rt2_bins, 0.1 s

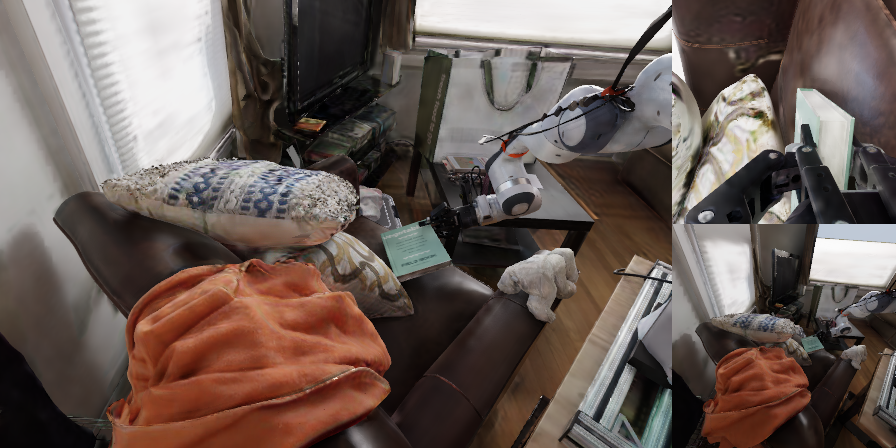R 631 -233 95, 66 65 -37, -29 -22 -93, 24. Camera 138 659 798, 57 -57 -59, -68 -73 4

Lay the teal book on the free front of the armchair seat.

0 128 128 125 128 129 128 254
